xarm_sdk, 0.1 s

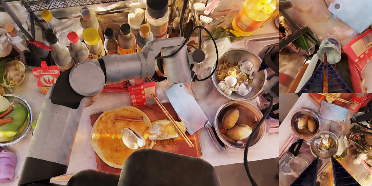R 424 -278 323, -5 19 -98, 50 85 14, 32. L 467 23 99, 21 12 -97, -96 24 -18, 10. Camera 137 27 1096, 21 4 -98, 18 -98 0
right.set_servo_cartesian([424.2, -278.0, 323.4, 172.0, -7.7, 150.5])
right.set_gripper_position(261)
left.set_servo_cartesian([466.9, 23.0, 99.4, -169.6, 9.7, -102.1])
left.set_gripper_position(80)

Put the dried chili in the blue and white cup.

right.set_servo_cartesian([424.1, -277.9, 323.4, 172.0, -7.7, 150.5])
right.set_gripper_position(262)
left.set_servo_cartesian([463.0, 23.7, 84.4, -169.6, 9.8, -102.1])
left.set_gripper_position(61)
